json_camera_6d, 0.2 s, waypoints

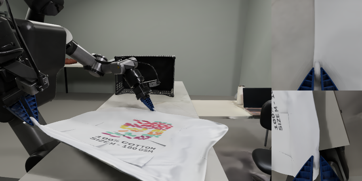R -250 69 479, 18 85 50, -46 52 -72, 10. L 88 98 1063, 54 83 -12, -49 20 -85, 9. Camera 337, 0 -98 -21
{"right": {"position": [-0.250, 0.069, 0.479], "rotation": [0.868, 0.101, -0.487, -0.462, 0.524, -0.715], "gripper": 0.010}, "left": {"position": [0.088, 0.098, 1.063], "rotation": [0.684, -0.521, -0.511, -0.487, 0.196, -0.851], "gripper": 0.009}}

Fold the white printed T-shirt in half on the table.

{"right": {"position": [-0.249, 0.033, 0.479], "rotation": [0.854, 0.096, -0.511, -0.451, 0.625, -0.637], "gripper": 0.000}, "left": {"position": [0.092, 0.102, 1.036], "rotation": [0.677, -0.525, -0.516, -0.498, 0.190, -0.846], "gripper": 0.000}}
